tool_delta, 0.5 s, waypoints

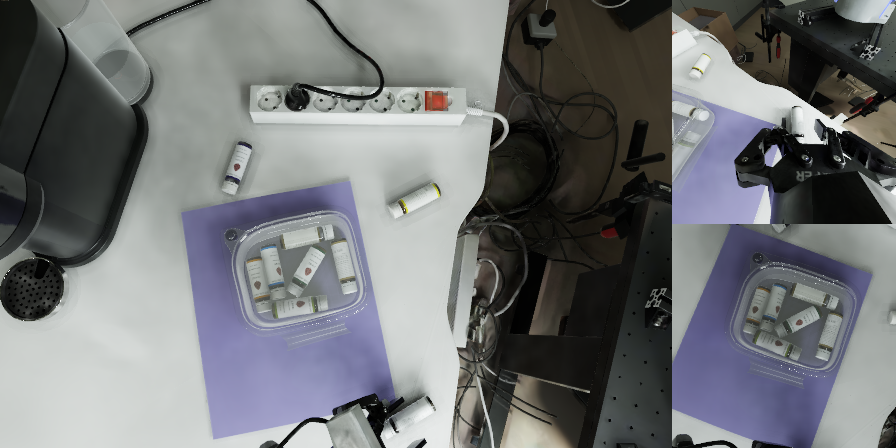R 94 764 -118, 63 70 35, 47 1 -88, 56. Camera 798, 0 98 20, 100 0 0

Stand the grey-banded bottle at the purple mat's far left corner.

R486499505500501498500
